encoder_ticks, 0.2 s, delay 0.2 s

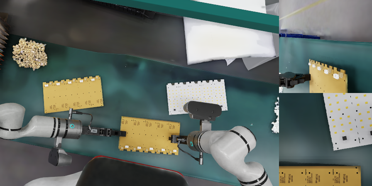R joints 7 108 -118 -116 -142 -98 216, 171 -138 9, -3 22 -97, 11 -97 -23, 0. L joints -20 -75 174 90 -8 25 70, 153 60 32, 8 -84 -54, -6 54 -84, 34. Camera 161 -8 849, 16 3 -99, 19 -98 0
2129,3279,706,729,435,935,4507,0,1816,1198,4026,3075,1956,2332,2847,34

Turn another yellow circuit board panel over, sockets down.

2129,3279,706,729,435,935,4507,0,1834,1174,3986,3090,2049,2291,2765,35
